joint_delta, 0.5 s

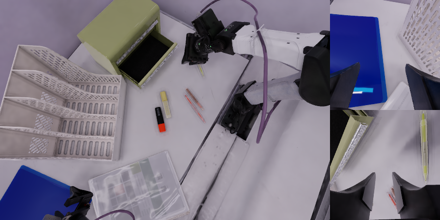R joints -16 73 38 -24 -3 42, 280 -349 75, 51 -8 -85, -73 -57 -38, 33. L joints 4 86 12 63 2 -7, 359 320 96, 98 2 -19, 5 -99 12, 87. Camera 150 21 736, 14 -21 -97, -85 -53 -1

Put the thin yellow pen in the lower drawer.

R468602605336546313499
